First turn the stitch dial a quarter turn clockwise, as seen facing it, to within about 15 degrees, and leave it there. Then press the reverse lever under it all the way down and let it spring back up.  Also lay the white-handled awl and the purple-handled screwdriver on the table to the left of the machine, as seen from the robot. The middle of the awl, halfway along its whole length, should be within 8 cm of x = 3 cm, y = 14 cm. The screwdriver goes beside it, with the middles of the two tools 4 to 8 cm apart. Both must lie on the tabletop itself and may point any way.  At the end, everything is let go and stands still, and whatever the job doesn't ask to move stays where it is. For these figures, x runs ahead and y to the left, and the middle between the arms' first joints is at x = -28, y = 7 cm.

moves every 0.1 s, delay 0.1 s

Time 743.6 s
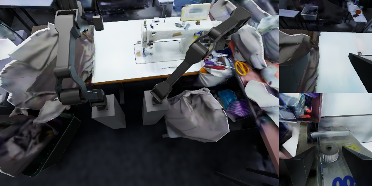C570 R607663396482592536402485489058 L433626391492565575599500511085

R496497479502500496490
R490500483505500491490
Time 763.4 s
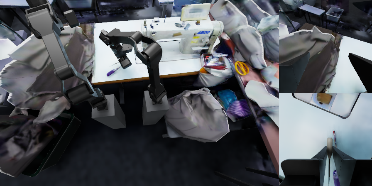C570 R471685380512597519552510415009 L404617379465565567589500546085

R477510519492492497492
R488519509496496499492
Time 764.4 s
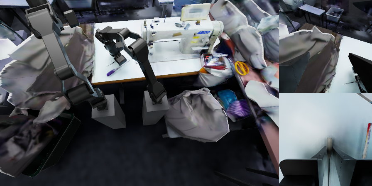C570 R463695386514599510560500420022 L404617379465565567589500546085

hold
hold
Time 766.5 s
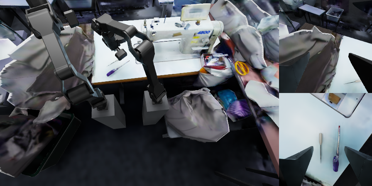C570 R467672379514598510560499420075 L404617379465565567589500546085

R504485492500500500505
R501494496500500500505
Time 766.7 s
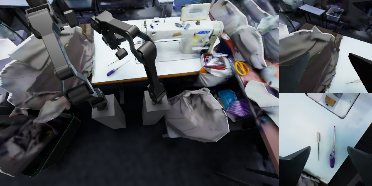C570 R468668377514598510560499420081 L404617379465565567589500546085

R500498499
hold
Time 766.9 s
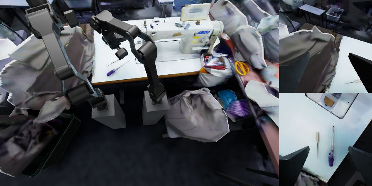C570 R468666376514598510560499420086 L404617379465565567589500546085

hold
hold
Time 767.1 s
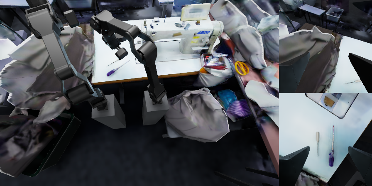C570 R468666376514598510560499420085 L404617379465565567589500546085

hold
hold
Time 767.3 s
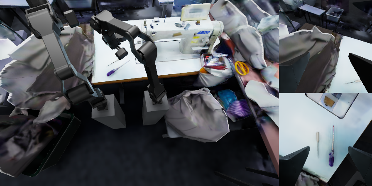C570 R468666376514598510560499420085 L404617379465565567589500546085

hold
hold
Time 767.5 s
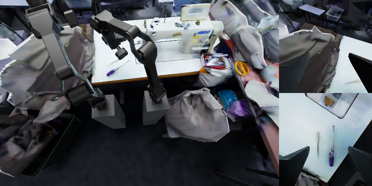C570 R468666376514598510560499420085 L404617379465565567589500546085

hold
hold
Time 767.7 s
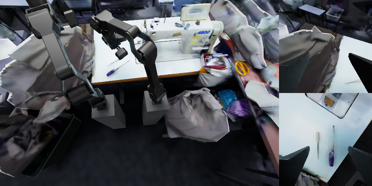C570 R468666376514598510560499420085 L404617379465565567589500546085

hold
hold
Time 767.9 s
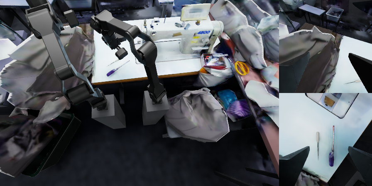C570 R468666376514598510560499420085 L404617379465565567589500546085

hold
hold
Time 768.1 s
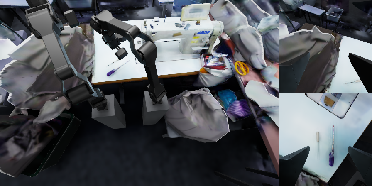C570 R468666376514598510560499420085 L404617379465565567589500546085

done
